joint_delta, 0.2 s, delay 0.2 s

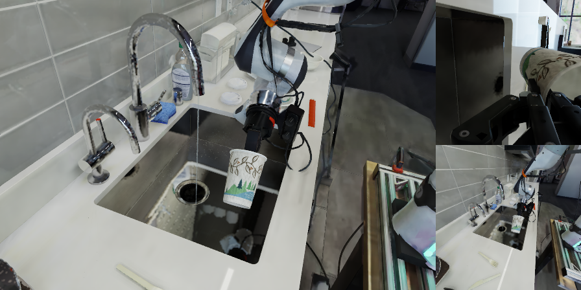R joints -13 25 -7 -132 60 101 -71, 414 69 264, -9 91 -41, -3 41 91, 7. Camera 307 559 708, 28 -75 -60, -92 -39 7

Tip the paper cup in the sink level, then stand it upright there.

R417611524575553289454499
